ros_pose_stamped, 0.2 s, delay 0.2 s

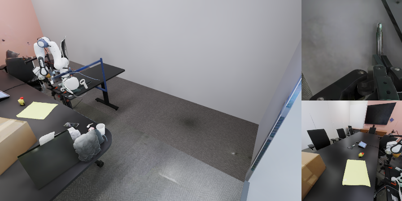R 163 -172 17, -33 15 -93, 39 92 1, 5. Camera 1096 2337 1281, -67 -48 -56, -58 81 0
pose: {position: {x: 0.1630, y: -0.1722, z: 0.0170}, orientation: {x: -0.197, y: -0.963, z: -0.042, w: 0.182}}
gripper: {position: 0.0054}

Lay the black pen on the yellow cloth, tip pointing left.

pose: {position: {x: 0.1811, y: -0.1702, z: 0.0751}, orientation: {x: -0.188, y: -0.964, z: -0.046, w: 0.184}}
gripper: {position: 0.0000}
